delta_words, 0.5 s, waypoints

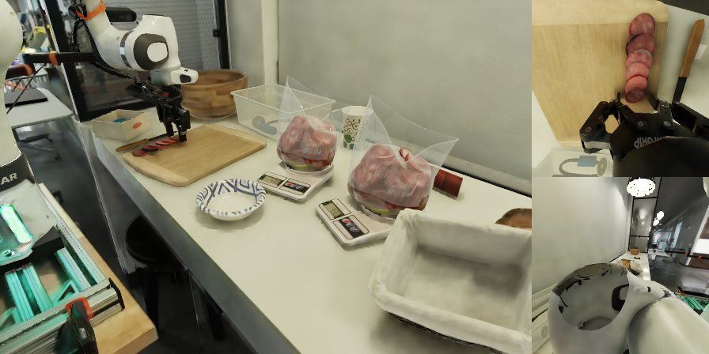R -291 381 1004, -1 100 2, -73 -2 68, 66. Camera 416, -2 47 88, 100 3 0

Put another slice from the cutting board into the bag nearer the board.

R near 1 tipaway 0 close 40
